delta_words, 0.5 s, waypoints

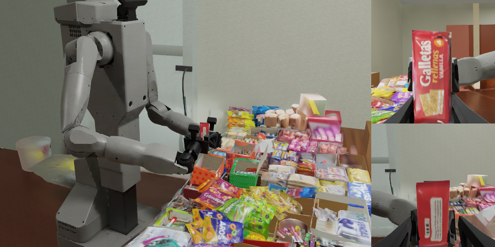R 73 621 1561, 34 -25 90, 94 0 -35, 52. L 87 655 1601, -31 -42 -85, -94 0 34, 38. Base. Camera 933, 0 34 94, 100 0 0

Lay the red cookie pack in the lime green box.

R right 10 up 3 away 28 ccw 1 tipright 1 close 11 L tipaway 0 close 4 B500500500
